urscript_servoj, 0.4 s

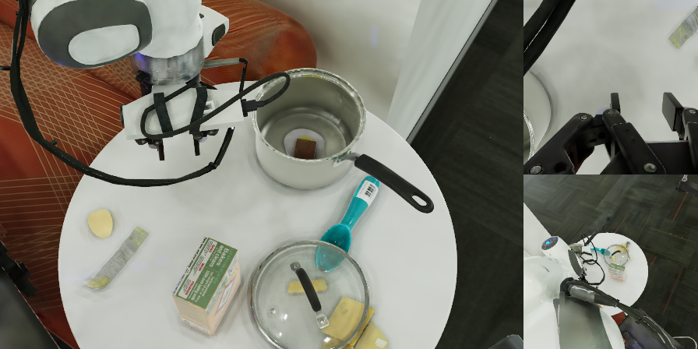R joints -17 17 -4 -130 -6 143 -78, 483 -200 134, -8 -5 -100, -87 50 4, 45. Camera 253 -644 875, 34 39 -86, 75 -66 0
servoj([-0.3024, 0.2970, -0.0723, -2.2633, -0.0976, 2.4993, -1.3567])
rq_move(125)

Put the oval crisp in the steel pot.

servoj([-0.3601, 0.2055, -0.0393, -2.5080, -0.0515, 2.6978, -1.5129])
rq_move(126)
